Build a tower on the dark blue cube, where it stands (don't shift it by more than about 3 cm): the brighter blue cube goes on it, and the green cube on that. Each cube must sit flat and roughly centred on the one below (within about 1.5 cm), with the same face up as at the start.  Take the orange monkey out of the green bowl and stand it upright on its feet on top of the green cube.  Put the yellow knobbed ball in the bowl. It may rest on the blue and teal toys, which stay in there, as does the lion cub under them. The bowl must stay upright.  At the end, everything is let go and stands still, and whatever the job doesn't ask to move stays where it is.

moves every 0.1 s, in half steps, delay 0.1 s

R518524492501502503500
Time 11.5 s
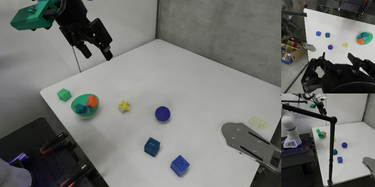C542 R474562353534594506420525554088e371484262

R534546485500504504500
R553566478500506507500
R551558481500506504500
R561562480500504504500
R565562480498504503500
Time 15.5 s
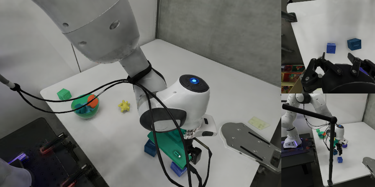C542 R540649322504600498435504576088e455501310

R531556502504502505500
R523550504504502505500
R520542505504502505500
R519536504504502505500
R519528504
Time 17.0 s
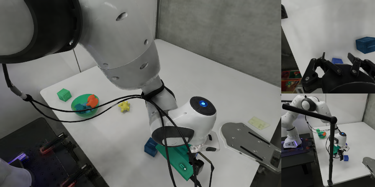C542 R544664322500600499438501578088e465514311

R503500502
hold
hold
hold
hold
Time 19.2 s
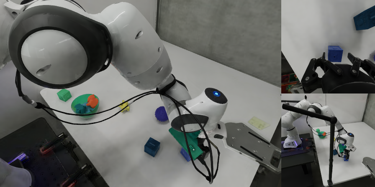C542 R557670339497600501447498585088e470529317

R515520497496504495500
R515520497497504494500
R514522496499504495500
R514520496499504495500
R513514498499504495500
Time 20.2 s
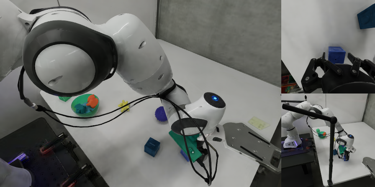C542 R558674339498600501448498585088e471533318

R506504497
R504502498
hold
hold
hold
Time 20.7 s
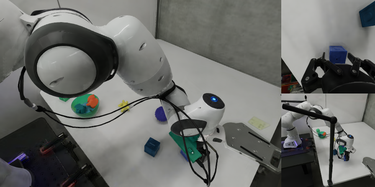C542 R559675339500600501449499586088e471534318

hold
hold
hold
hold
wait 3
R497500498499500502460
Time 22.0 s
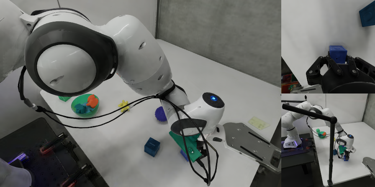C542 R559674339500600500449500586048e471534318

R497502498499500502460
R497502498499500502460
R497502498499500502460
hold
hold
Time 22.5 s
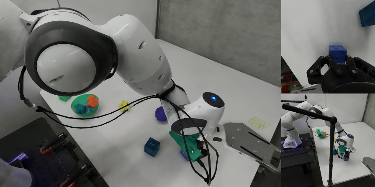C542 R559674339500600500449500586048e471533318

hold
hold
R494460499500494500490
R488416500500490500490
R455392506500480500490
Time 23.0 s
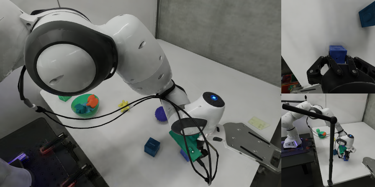C542 R559673339499600499448500585048e470530318

R418374510503470499490
R391386512504466500490
R375404512504466500490
R377422511505468499490
R381438509505470496490
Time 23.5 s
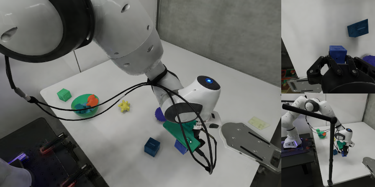C542 R546658341497600498435500576048e463516318

R384446508505470496490
R387450510506470494490
R389458511506468494490
R391466512506468494490
R399472510506468494490
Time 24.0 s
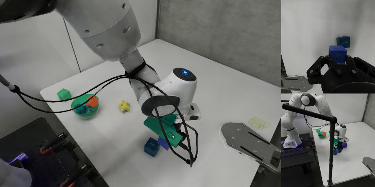C542 R527654343496600498424499564048e455505317

R423474508507476492490
R450492506507482492490
R473504503507486492490
R486514501507488492490
R494516503506490494490
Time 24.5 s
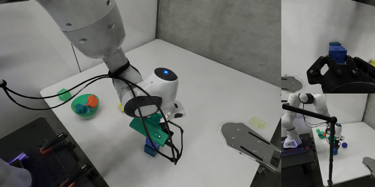C542 R517656343496600498418498557048e452501316

R499518506506492494490
R503518506506492494490
R505518508507492492490
R507516509507492492490
R507516509507492492490
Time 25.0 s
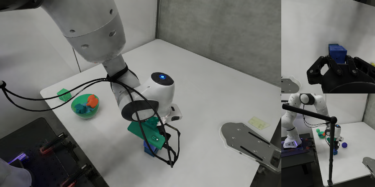C542 R515660343496600498417498555048e453503317

R507512509506494494490
R509506508506494494490
R509502508506494494490
R511500509506494494490
R511500509506494494490
R511500509506494494490
R511500509506496494490
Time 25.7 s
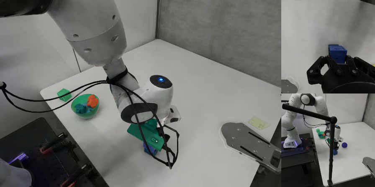C542 R515662343497600498416498554048e454504317

R509500508506496494490
R506500506505498496490
R504500505
hold
hold
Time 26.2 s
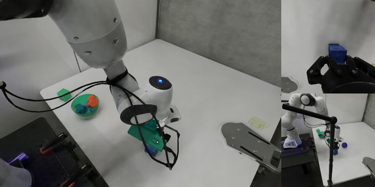C542 R516662344499600501415499553048e455504316

hold
hold
hold
R498500499500500500540
R498500499500500500540
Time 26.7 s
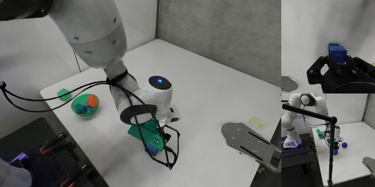C542 R516662344499600501415499553048e455504316

R498500499500500500540
R497500498500500500531
R497498498499500502521
R497498498499500502512
R497498498
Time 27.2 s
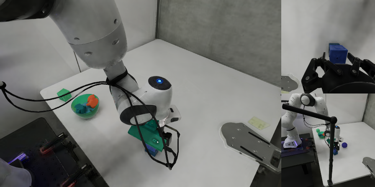C542 R517662344500600501415499552088e455504316

R497498498
R497498498
R497498498
R497498498
R497498498
R497498498
R497496498
R496448500
R494400503
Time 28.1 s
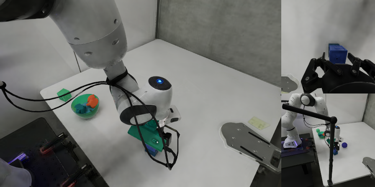C542 R516662344499600501415499552088e453503316

R474390517
R448394530
R422416538
R428446527
R425462528
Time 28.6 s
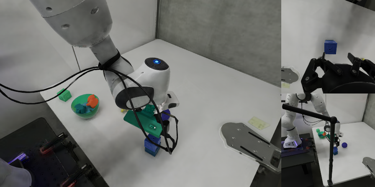C542 R510647351499600501414498551088e444494315

R425470528
R422472533
R437474528
R435476531500502496500
R433476535
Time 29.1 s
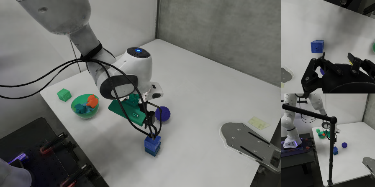C542 R497644357497600501414497551088e437490316

R425476541
R439480536501502494500
R438480538500500493500
R437482540500500493500
R430482545500502493500
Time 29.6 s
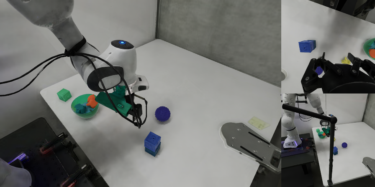C542 R484642365496600500414497550088e430487318

R444484537501502494500
R440486539502502492500
R440486539502502492500
R431488546502500492500
R443488538502500492500
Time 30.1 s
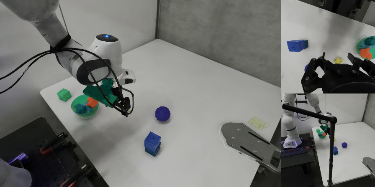C542 R471641373496600499414497550088e425486319

R442488540502500492500
R441490542502502492500
R432490548504502493500
R444490539504502493500
R442492543503500495500
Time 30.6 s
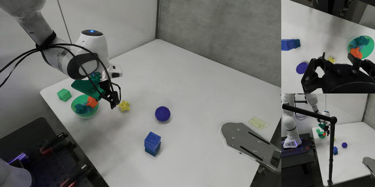C542 R457640381497600499413498550088e421485321

R440492543503500495500
R434494549503500495500
R445494542504502493500
R443496545504502493500
R443496550504502493500
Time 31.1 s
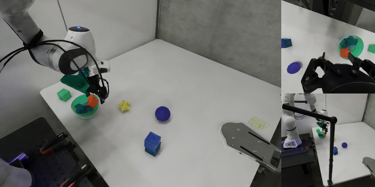C542 R445640388497600499413498549088e416485324

R435498555503502495500
R447500550503500495500
R445504554
R444508555
R437512560
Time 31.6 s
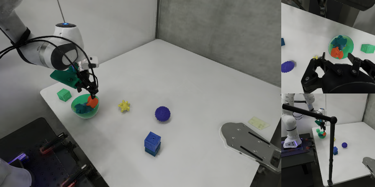C542 R433639396498600500413498549088e412485326

R448514553
R443518554
R441520556
R434520561
R446518552
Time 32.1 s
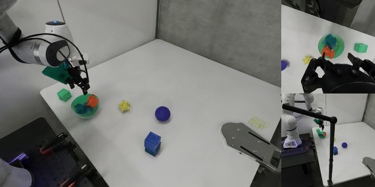C542 R420641404498600501413498548088e409487330

R444520553
R440522555
R434524561498500496500
R446522552
R443526554
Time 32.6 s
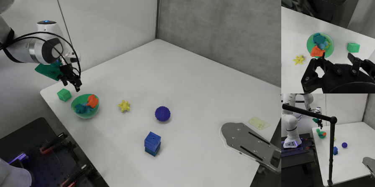C542 R407643412498600500412498548088e405491336

R441530556
R434532561
R446530552
R444536553
R443542554
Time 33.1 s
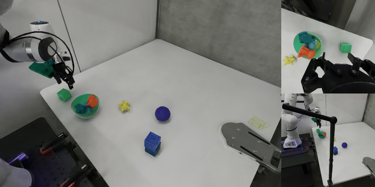C542 R395647420498600500412499547088e401495342

R440544558
R449542551499500497500
R462548545
R476550537
R484550530
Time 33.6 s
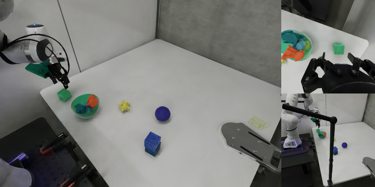C542 R386653426498600499412499547088e397501349

R488546528
R489540526
R490532524
R492528525
R493526524503502495500
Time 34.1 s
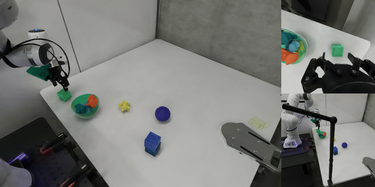C542 R383659428498600498412499547088e396506353

R496526523503502495500
R496526523503502495500
R499522521
R501516519
R504512516
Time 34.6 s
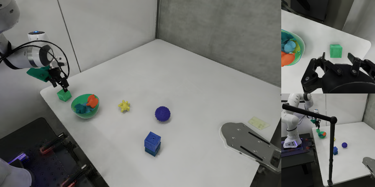C542 R381661429498600498411500546088e395509354

R505510515
R505508515
R505508515
R504508514
R501508510
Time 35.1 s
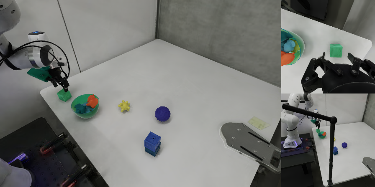C542 R382662430500600499412501547088e395510355

R501506505
R500502504
hold
hold
hold
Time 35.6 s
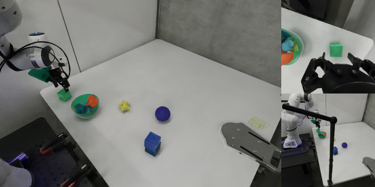C542 R382663431500600499412501547088e395511356

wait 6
R499518497
R497534498
R497546498500498500500
R497552501
R498548503
R498542508
R499534509
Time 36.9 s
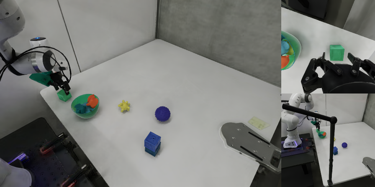C542 R381669430500600499412500547088e394515358

R498530511
R499528509
R499526509
R500524507
R500518507
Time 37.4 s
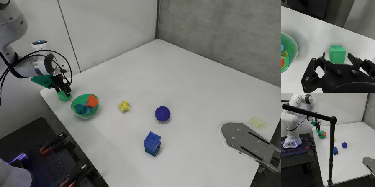C542 R381673430500600499411500547088e394518360

R500514507
R500510507
R499508506
R500508504
R500508504
R501506503
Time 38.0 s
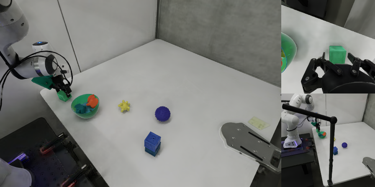C542 R381674431500600499411500546088e394519361

R501506503
hold
hold
hold
hold
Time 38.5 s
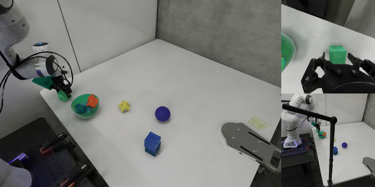C542 R381675431500600500412501547088e394520361

hold
R500498500502498501460
R501498498502498501460
R501498498500498500460
R500498496500500500460
R500498496500500500460
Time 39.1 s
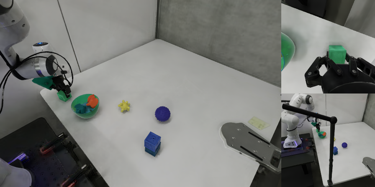C542 R381675432500600500411500546053e394520361

R500498496500500500460
R500500496500500500460
R500500496500500500460
R500500496500500500460
R500500496
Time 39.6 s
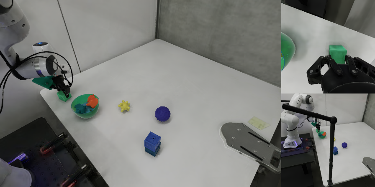C542 R381675432500600500411500546048e394519361

R500500496
R500500496
R500500496
R504452493
R505404491
R528368477
R553344461
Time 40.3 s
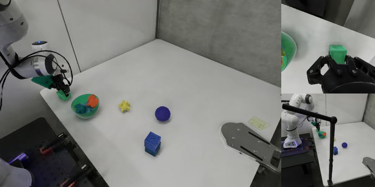C542 R381669432500600502411499546048e395515358

R549374459
R570388439495500501490
R580402427494500503490
R585418422494500503490
R584426424494500503490
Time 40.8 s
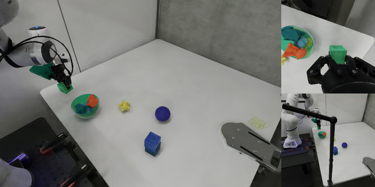C542 R395651425502600502412501548048e400500347

R576432431495498504490
R550446446495498504490
R547450448495498504490
R550452451497500505490
R559452447497500505490
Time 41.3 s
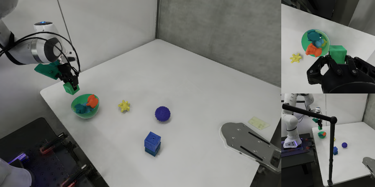C542 R409644415502600501413502548048e405492338

R550458458
R554458455
R557458455
R564458450
R552462459
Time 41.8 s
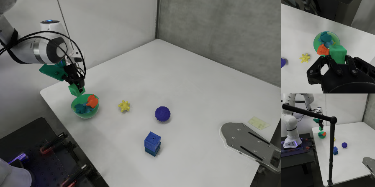C542 R421640406502600500413502549048e409488331

R558462457
R560464457
R569464450
R558468460
R561468459
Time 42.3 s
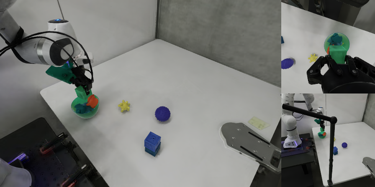C542 R433637398502600500413501549048e412485325

R562468458500500504490
R570468453
R558470460
R562470458
R565472457
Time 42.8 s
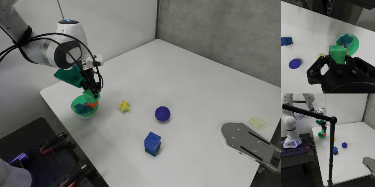C542 R445635390502600500413501550048e414483320

R572472452
R557474462498500503490
R561474459
R562474458
R571474454
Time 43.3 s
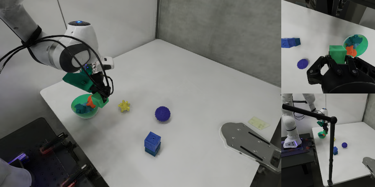C542 R457634382502600500414502550048e417482317

R560476461
R563478460
R564480459
R573480455501500505490
R560480466
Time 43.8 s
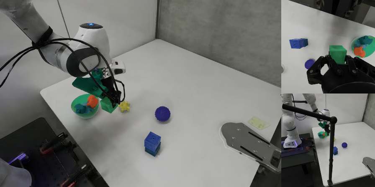C542 R470633373502600499414502551048e419481314

R564480466
R569480466
R580482463
R567484472
R571488470
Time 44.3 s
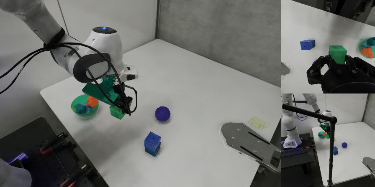C542 R482632363502600500414502551048e422482311

R574494469500500504490
R583498465
R571502474
R575506472
R579510472501500505490
